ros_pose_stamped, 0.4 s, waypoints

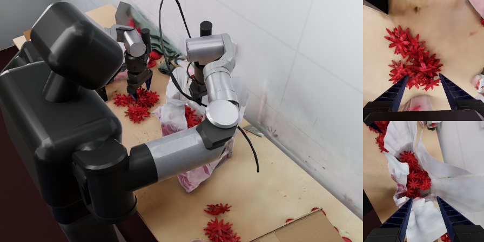R 480 4 269, 20 22 -96, 95 -28 13, 64. L 417 368 50, 0 0 -100, 94 35 0, 84. Camera -114 -619 1141, 40 52 -75, 80 -61 0
right_pose: {position: {x: 0.4799, y: 0.0040, z: 0.2692}, orientation: {x: -0.785, y: -0.601, z: -0.146, w: 0.028}}
right_gripper: {position: 0.0638}
left_pose: {position: {x: 0.4171, y: 0.3678, z: 0.0499}, orientation: {x: 0.570, y: 0.822, z: 0.001, w: 0.000}}
left_gripper: {position: 0.0841}

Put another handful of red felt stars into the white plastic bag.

right_pose: {position: {x: 0.4798, y: 0.0039, z: 0.2690}, orientation: {x: -0.785, y: -0.601, z: -0.146, w: 0.028}}
right_gripper: {position: 0.0641}
left_pose: {position: {x: 0.4170, y: 0.3652, z: 0.0190}, orientation: {x: 0.571, y: 0.821, z: 0.000, w: 0.000}}
left_gripper: {position: 0.0838}
